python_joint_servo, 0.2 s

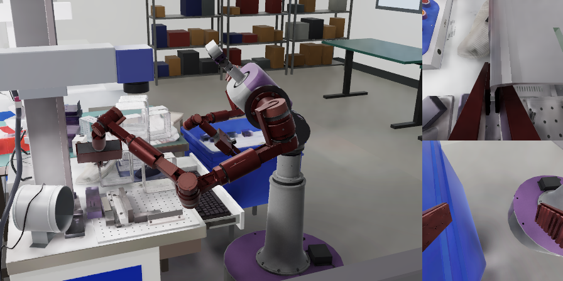R joints 151 -32 -121 -116 93 127 -124, 159 -411 -83, -73 2 -69, 7 100 -4, 92. L joints -26 74 -42 -68 -85 79 39, 786 139 124, 13 -69 -71, -98 -19 1, 3. Base. Camera 506 1869 841, -8 -94 -34, -100 9 0
right.servo_j([2.642, -0.566, -2.105, -2.027, 1.616, 2.215, -2.161])
right.gripper.move(0.092)
left.servo_j([-0.455, 1.285, -0.738, -1.181, -1.486, 1.373, 0.677])
left.gripper.move(0.003)
base.move(0.000, 0.000, 0.000)

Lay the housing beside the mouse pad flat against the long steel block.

left.servo_j([-0.458, 1.271, -0.746, -1.198, -1.494, 1.387, 0.668])
left.gripper.move(0.000)
base.move(0.000, 0.000, -0.001)
